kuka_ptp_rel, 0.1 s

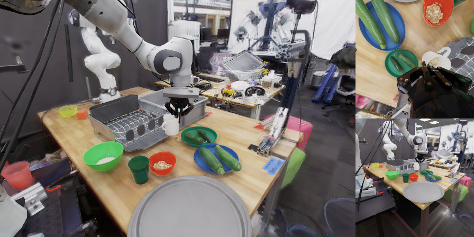R joints 13 34 -9 -100 12 131 -52, 649 76 136, -5 6 -100, -76 65 8, 4. Camera 235 -518 497, 51 74 -44, 81 -59 -5

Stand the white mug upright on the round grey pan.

PTP_REL {A1 -0.13, A2 0.09, A3 0.14, A4 0.08, A5 0.04, A6 -0.07, A7 -0.01}
GRIP(0.4)
